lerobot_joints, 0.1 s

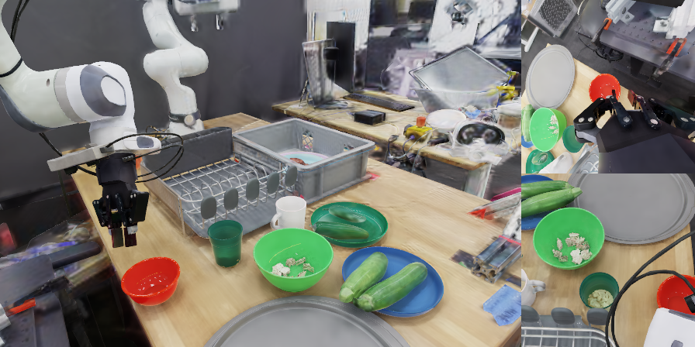R joints 1 10 22 -149 -30 130 20, 318 80 109, -22 -45 -86, -51 81 -30, 30. Camera 238 -529 493, 51 75 -42, 81 -58 -5
{"j1.pos": 1.4, "j2.pos": 10.0, "j3.pos": 22.3, "j4.pos": -148.6, "j5.pos": -29.9, "j6.pos": 130.0, "j7.pos": 19.5, "grip.pos": 37}

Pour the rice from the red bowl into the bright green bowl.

{"j1.pos": 1.4, "j2.pos": 1.5, "j3.pos": 24.1, "j4.pos": -150.2, "j5.pos": -23.2, "j6.pos": 125.0, "j7.pos": 12.5, "grip.pos": 36}
